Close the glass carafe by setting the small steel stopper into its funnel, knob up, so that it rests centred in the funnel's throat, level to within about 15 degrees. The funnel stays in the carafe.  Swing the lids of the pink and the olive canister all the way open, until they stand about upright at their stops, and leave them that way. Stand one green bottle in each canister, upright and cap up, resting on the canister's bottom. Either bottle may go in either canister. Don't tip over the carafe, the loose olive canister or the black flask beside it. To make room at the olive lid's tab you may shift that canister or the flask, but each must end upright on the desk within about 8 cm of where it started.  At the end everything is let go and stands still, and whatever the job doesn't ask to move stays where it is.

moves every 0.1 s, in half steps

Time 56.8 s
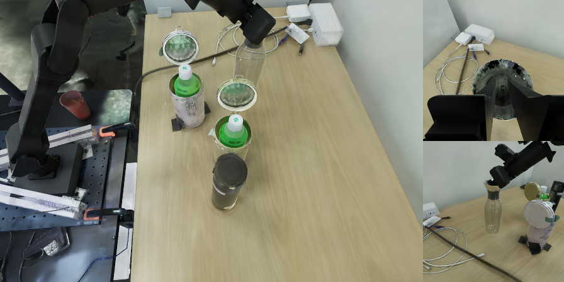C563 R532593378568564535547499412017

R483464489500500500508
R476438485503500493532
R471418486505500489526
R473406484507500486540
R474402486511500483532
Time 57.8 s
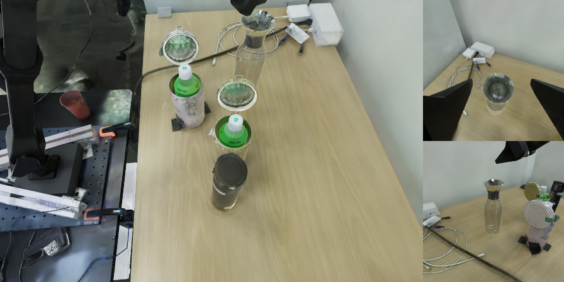C563 R525571374574555539547499411085

hold
hold
hold
hold
hold
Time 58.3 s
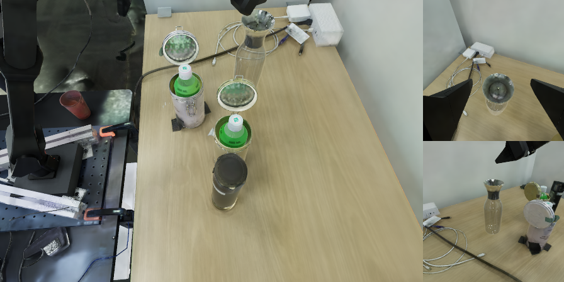C563 R525570374574555539547499411085

hold
hold
hold
hold
hold
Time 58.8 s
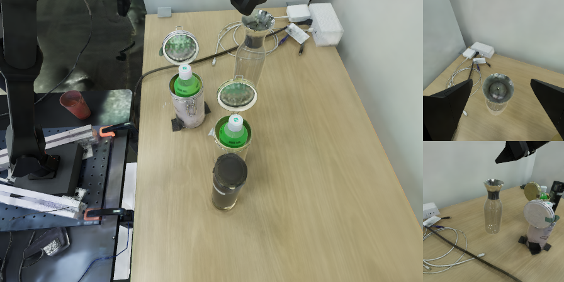C563 R525570374574555539547499411085

done
